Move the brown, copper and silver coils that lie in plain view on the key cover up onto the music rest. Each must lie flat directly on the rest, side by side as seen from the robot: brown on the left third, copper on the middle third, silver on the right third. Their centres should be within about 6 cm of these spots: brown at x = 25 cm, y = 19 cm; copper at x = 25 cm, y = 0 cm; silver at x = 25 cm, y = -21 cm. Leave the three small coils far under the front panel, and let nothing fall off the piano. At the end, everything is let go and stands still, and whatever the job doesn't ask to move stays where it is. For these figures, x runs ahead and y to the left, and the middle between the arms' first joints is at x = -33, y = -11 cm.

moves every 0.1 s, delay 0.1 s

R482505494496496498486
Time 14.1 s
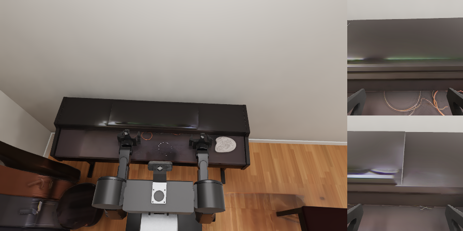C561 R549813387502539592600500498099e557807267 L435811392503537593600501496099e420807272

R463512487491493498486
R443514480488488497472
R431517475486486497480
R426518473486486497470
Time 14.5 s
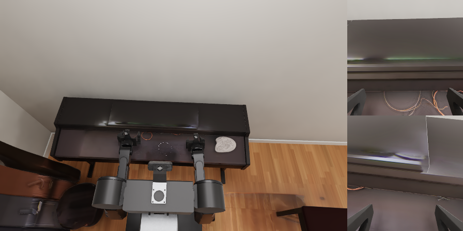C561 R537818383495552586599494509069e555808267 L435811392503537593600501496099e420807272

R427517474486486497480
R433520478488488498477
R440524482490490499488e486502510
R457529490492494500494e493501510
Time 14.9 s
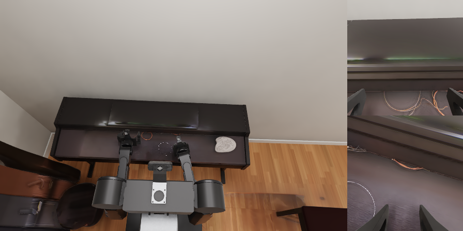C561 R512825376485566574596492526033e548809269 L435811392503537593600501496099e420807272

R472528498497496500500
R489516503
R492507500
R493499501
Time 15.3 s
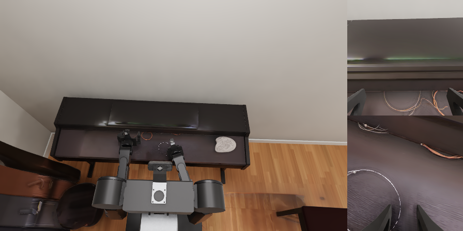C561 R504834374482570569595493531030e546809270 L435811392503537593600501496099e420807272

R492498501
R492498501
R492498501
R494499501
R498499501
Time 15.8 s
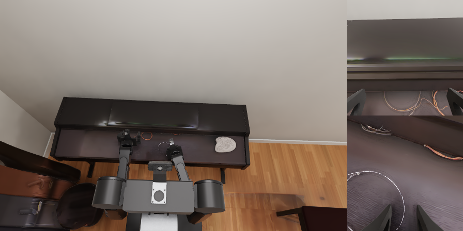C561 R503834374482570569595494531030e546809271 L435811392503537593600501496099e420807272

hold
R500503500
R500506499
R500507498499500499500
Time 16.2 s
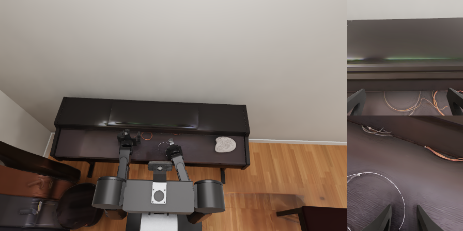C561 R502834374481569570595494531030e545809271 L435811392503537593600501496099e420807272

R500507497e509500504
R500507498e511499505
R499508498
R508511499
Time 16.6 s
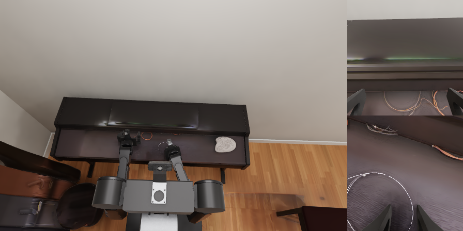C561 R500835374481569570595494531030e546809272 L435811392503537593600501496099e420807272

R506511498
R506511498
R506511498e513499504
R507514498e514499505
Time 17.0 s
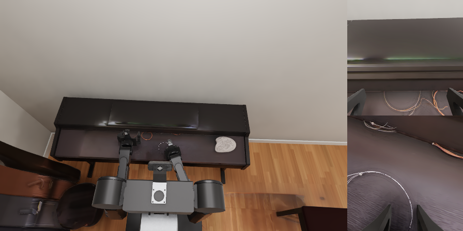C561 R500837375481568571595494530030e546809272 L435811392503537593600501496099e420807272

R500500500500500500500
R500500500500500500500
hold
R502502499
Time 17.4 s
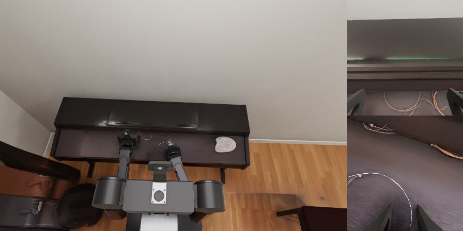C561 R500836375482568571595494530030e548809273 L435811392503537593600501496099e420807272

R502502499500500500470
R502502499500500500470
R501502499499499500485
hold
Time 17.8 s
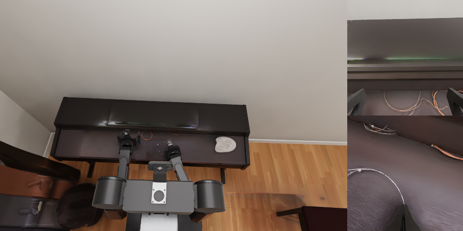C561 R500836375481567572595494530000e548809273 L435811392503537593600501496099e420807272

hold
R502500500
hold
R502500500
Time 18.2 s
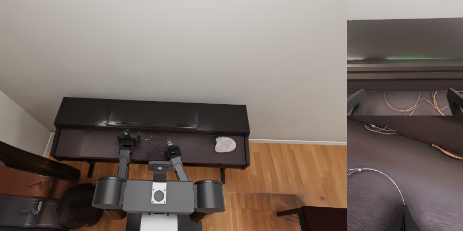C561 R500836375481567571595495530000e548809273 L435811392503537593600501496099e420807272

R502500500
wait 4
R501489500
R501478500
R504461508
R508447517503500501500
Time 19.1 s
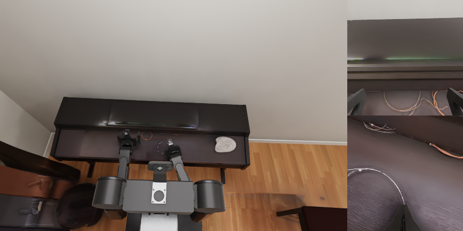C561 R501834374482571568595495531000e549809275 L435811392503537593600501496099e420807272

R514442528505501501500
R520444532505502501500
R519457526504501501500e513495531
R516464522504501501500e513495527
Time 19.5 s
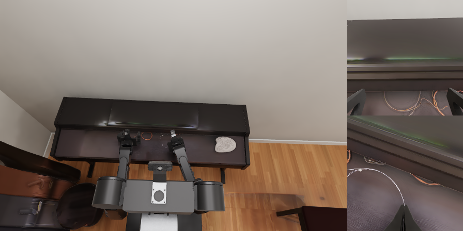C561 R506815382481570569595495532000e552808284 L435811392503537593600501496099e420807272

R510481511
R502490505
R500497500
hold
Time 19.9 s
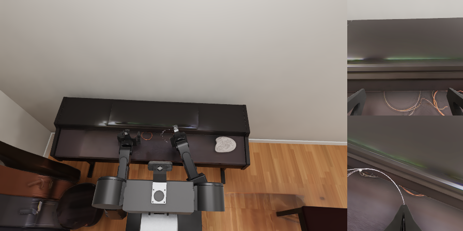C561 R509809386481568571595494532000e555807290 L435811392503537593600501496099e420807272

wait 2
R508498515498501501500
R515497531496501501500
R525494552496501499500
R532496560494501498500
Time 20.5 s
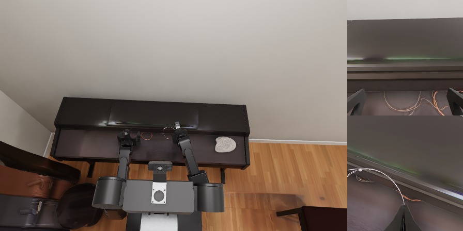C561 R512807393479570568595498532000e556805296 L435811392503537593600501496099e420807272

R536501561492502498500
R535503559492502499500
R531509550493502499500
R527515542494502498500
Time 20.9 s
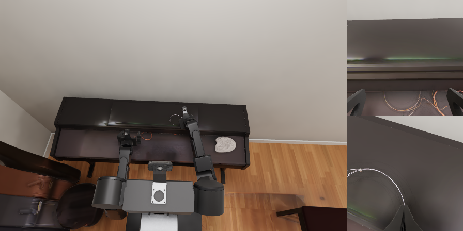C561 R523804415479575563595500532000e561797315 L435811392503537593600501496099e420807272

R518521526495501499500
R512522516497501499500
R508516506
R505511502
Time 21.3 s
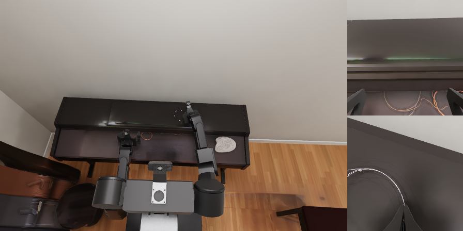C561 R529810424480577560595501531000e564792323 L435811392503537593600501496099e420807272

R503503502500500499524
R503502501500500499524
R503502501500500499517
R503502501
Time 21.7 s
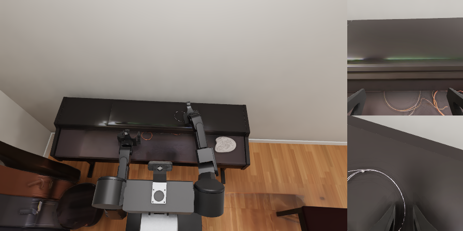C561 R529811425480578560595501531022e564792323 L435811392503537593600501496099e420807272

R503502501
R503502501
R502502501
hold
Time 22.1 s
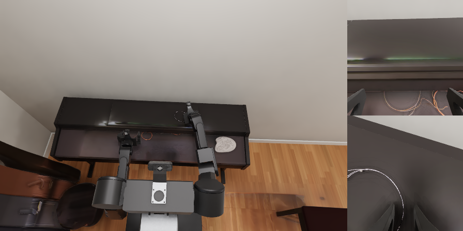C561 R530812425480578560595501531023e564792323 L435811392503537593600501496099e420807272

hold
hold
hold
hold
R501484494 L497505501496491497485
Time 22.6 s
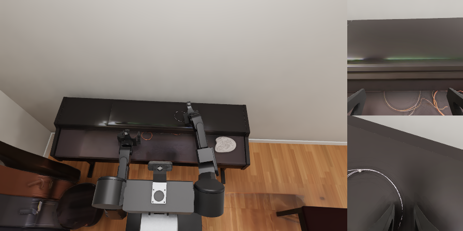C561 R530812425480578560595501531023e564792323 L435811392503537593600501496099e421807273

R502469487 L493509501493482494485
R506466467509504503528 L498510504492475489470
R512478446515509505528 L495513506490471488478
R514501431513509503536 L495515507489470487466e541501536
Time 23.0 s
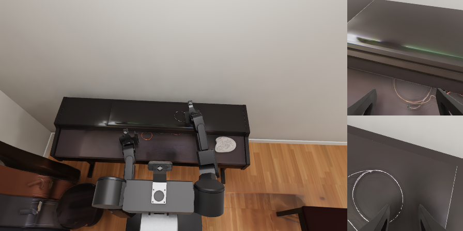C561 R532801418483573566596499526041e565794318 L431815391480549585596495526066e433809276

R511506435510508503523 L495516506488470487479e530498542
R509494456510506503522 L495518510491478492477
R507488468509504503512 L498522512493482492489
R505494483504503501506 L495529507494490495494e494497521
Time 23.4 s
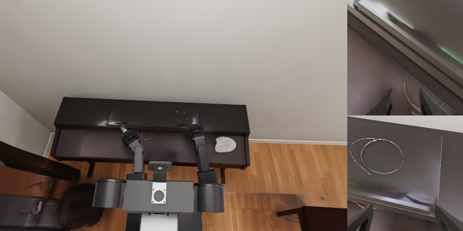C561 R536803397487563576599500517076e565804293 L426821393458564564577488563028e445809289

R503499490 L492530508497498498500e476500512
R502500496 L489516505498502504500
R502500497 L495508501
R501500497 L502501502
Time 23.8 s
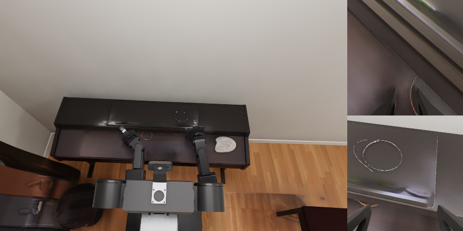C561 R536802395488561578599500515079e565805289 L423830395456568559573488567025e442808293

R501501497 L503500502
R501501497 L502500502
R501502497 L502500502
R500501498 L502500502
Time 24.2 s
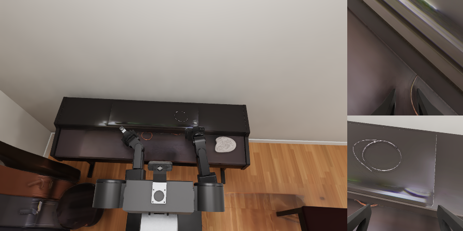C561 R537802394488561578599500515079e565805289 L423830395456568559573489567025e442808293

L502499502
L501499501
hold
hold
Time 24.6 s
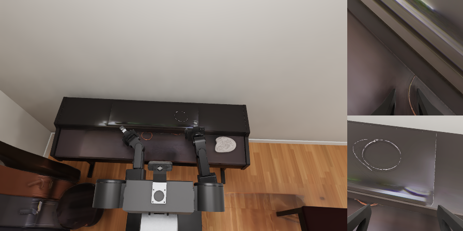C561 R537802394488561578599500515079e565805288 L424830395456568559573488567025e443808294

L501503500
L502506499
L503508499
L503509498e485500501
L501509497e481500502
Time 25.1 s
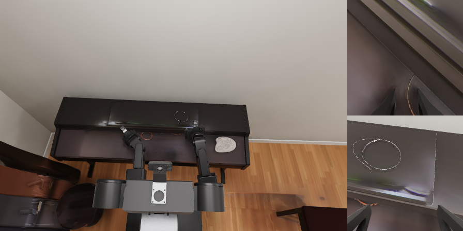C561 R537802394488561578599500515079e565805288 L425832395457568559572487568025e443808294

L495506500499502503500
L492508497
L497510497
L497509497e487500500
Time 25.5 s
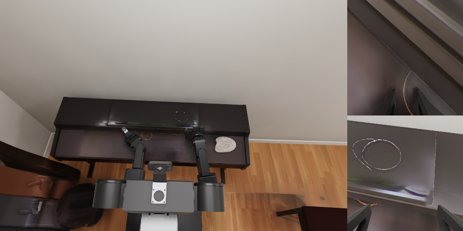C561 R537802394489561578599500515079e565805288 L426833396457568560573487567025e439808295

L500500500500500500500
L500500500500500500500
hold
hold
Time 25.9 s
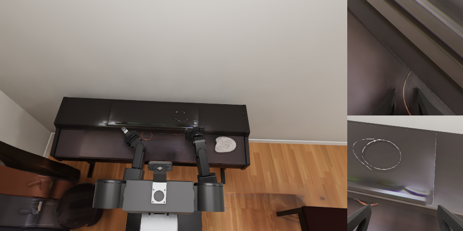C561 R537802394489561578599500515079e565805288 L426833396457567560572486568025e437808296

L500501499500500499474
L499501499500500499474
L499501499500499500488e505500498
Le505500498
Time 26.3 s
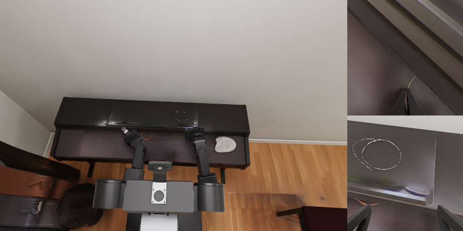C561 R537802394489561578599500515079e565805288 L426833396457568560572486568001e437808296

hold
hold
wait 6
L500502489
L500503479
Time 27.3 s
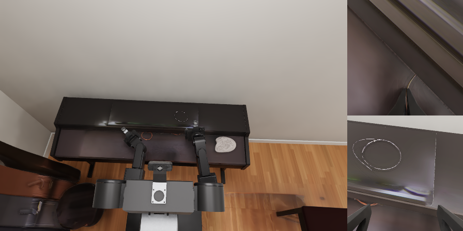C561 R537802394489561578599500515079e565805288 L426834396457568560572486568001e438808294

L500505467
L501506461e488504464
L502498467e484502472
L501490476
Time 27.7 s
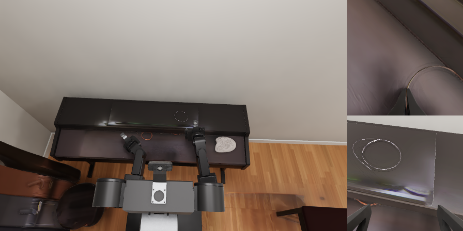C561 R537802394489561578599500515079e565805288 L426835385456568559571486569001e437809286

L498471488
L500455494
L498443502504502500499
L496441505504502500499e479496518
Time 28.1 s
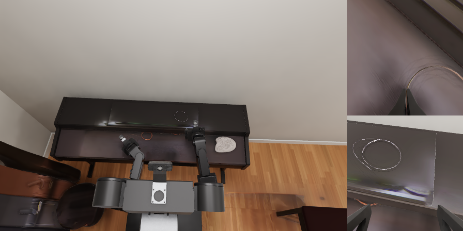C561 R537802394489561578599500515079e565805288 L425827378457571556571489569001e432809283

L495446511506501500499e482496522
L497453514506501501499
L500474507504501500499
L501487505503501500499
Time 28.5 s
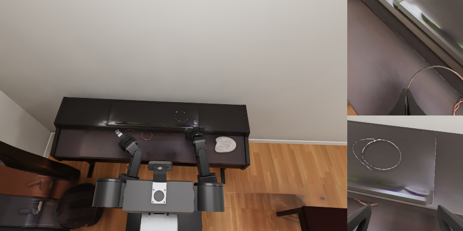C561 R537802394489561578599500515079e565805288 L423811380456569557571488569001e428808288

L501494501
L500494502
L501495502
L501495502
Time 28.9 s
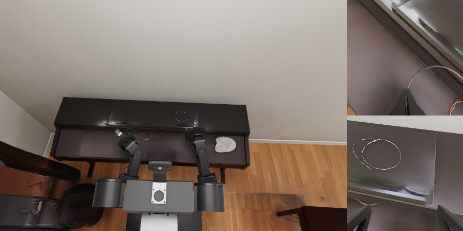C561 R537802394489561578599500515079e565805288 L423810380456569558571487569001e427808289

L501495502
L500495502
L500497502
hold
hold
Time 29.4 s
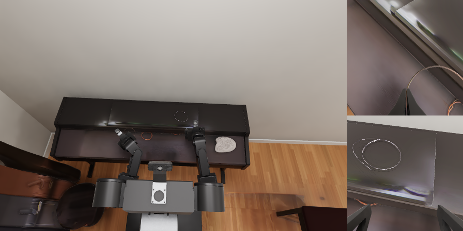C561 R537802394489561578599500515079e565805288 L423809381456568559572487569001e427808290

L495499514499500500499
L490498529497500500499
L482497547494500500499
L476501554492499500499
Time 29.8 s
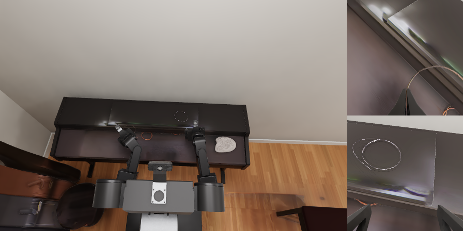C561 R537802394489561578599500515079e565805288 L423806389458569559573487567001e426806298

L473503555491498501499e499482553
L476506552490498500499e503480551
L481515542492497498499
L489520535494499498499
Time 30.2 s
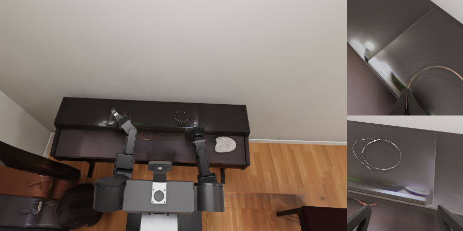C561 R537802394489561578599500515079e565805288 L413804411456573553573494568001e424799317

L492526519494499499499
L495526510495499499499
L499520503497499498499
L502514500498499498499
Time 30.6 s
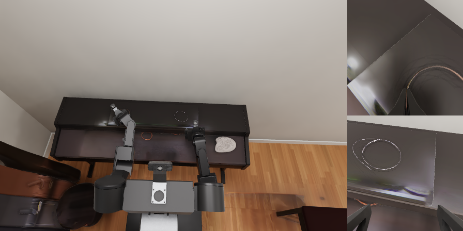C561 R537802394489561578599500515079e565805288 L410809420455574550572497569001e424795325

L504509499499500498523
L505508499498500498523
L504507499498500498516
L504507499
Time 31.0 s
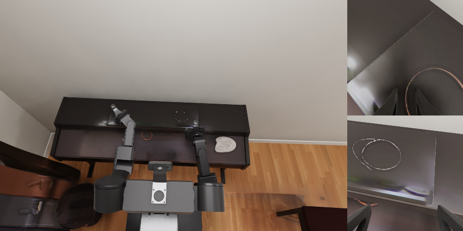C561 R537802394489561578599500515079e565805288 L410811420456575550572497569022e425795325

L503506499
L503506499
L503505499
L502503499
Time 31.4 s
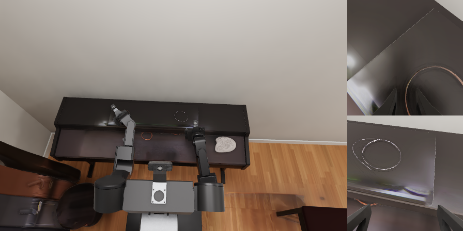C561 R537802394489561578599500515079e565805288 L410811420456575549572497569022e425795325

L501502500
hold
hold
hold
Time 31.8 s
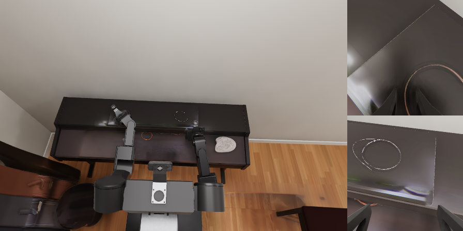C561 R537802394489561578599500515079e565805288 L411812419457576548572497569022e425795325

hold
L502483492
L504467485
L512466465506507503505
L519480445508514504505
